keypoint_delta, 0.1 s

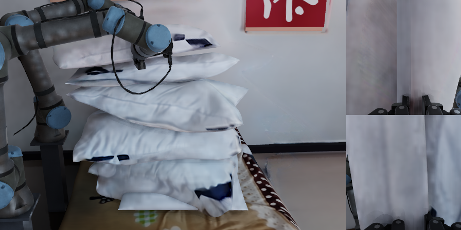R -140 282 1378, -31 35 88, 15 94 -31, 22. L -161 278 1660, 39 30 -87, 14 -95 -27, 18. Camera 950, 0 35 94, 100 0 0

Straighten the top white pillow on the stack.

R499497500504521493497479507 L499498500498517504503483494
